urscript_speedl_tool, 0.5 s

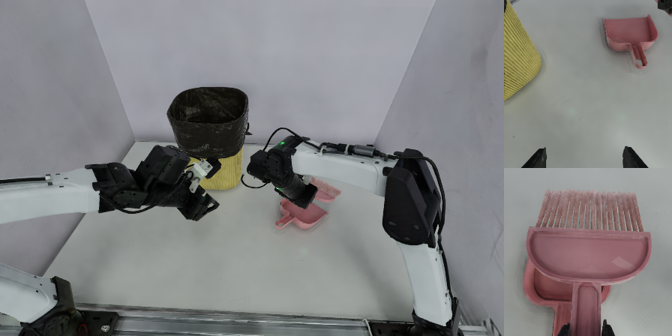R 160 539 479, 44 81 39, 72 -6 -69, 21. L -109 486 426, 50 69 52, 68 5 -73, 60. Camera 682, 1 66 75, 100 -2 0

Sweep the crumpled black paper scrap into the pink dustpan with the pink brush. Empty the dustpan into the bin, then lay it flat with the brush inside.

speedl(in_tool([-0.079, -0.012, 0.087, 0.01, 0.00, 0.00]), a=5) # right
rq_move(255) # right
speedl(in_tool([-0.152, -0.024, -0.117, -0.08, -0.16, -0.01]), a=5) # left
rq_move(95) # left
